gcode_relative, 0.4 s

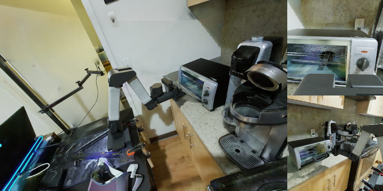R 489 49 140, 100 9 -4, 9 -100 1, 0. Camera 201 -521 602, 5 85 -53, 93 -24 -29

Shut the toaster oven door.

G91 G1 X58.1 Y-0.9 Z6.8 A-0.7 B7.8 C0.5 S0.0
